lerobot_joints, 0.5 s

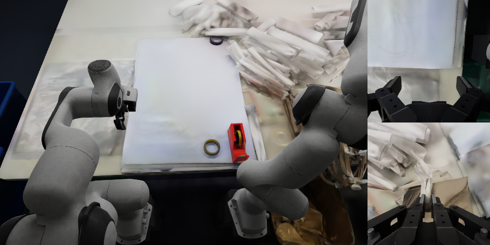R joints -42 15 2 -70 -3 105 -62, 529 -746 524, 23 -25 -94, -41 -90 14, 9. L joints 0 -40 -1 -153 0 113 45, 334 278 301, 0 2 -100, -100 2 0, 85. Camera -148 31 1096, 49 -2 -87, -5 -100 -1
{"right_j1.pos": -42.4, "right_j2.pos": 14.8, "right_j3.pos": 2.3, "right_j4.pos": -70.4, "right_j5.pos": -3.0, "right_j6.pos": 104.9, "right_j7.pos": -61.9, "right_grip.pos": 11, "left_j1.pos": 0.1, "left_j2.pos": -39.7, "left_j3.pos": -1.0, "left_j4.pos": -153.1, "left_j5.pos": 0.5, "left_j6.pos": 113.2, "left_j7.pos": 45.2, "left_grip.pos": 100}

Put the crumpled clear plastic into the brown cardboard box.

{"right_j1.pos": -41.5, "right_j2.pos": 2.2, "right_j3.pos": 3.3, "right_j4.pos": -85.2, "right_j5.pos": -1.1, "right_j6.pos": 97.2, "right_j7.pos": -59.8, "right_grip.pos": 0, "left_j1.pos": 0.1, "left_j2.pos": -39.7, "left_j3.pos": -1.0, "left_j4.pos": -153.1, "left_j5.pos": 0.5, "left_j6.pos": 113.2, "left_j7.pos": 45.2, "left_grip.pos": 100}
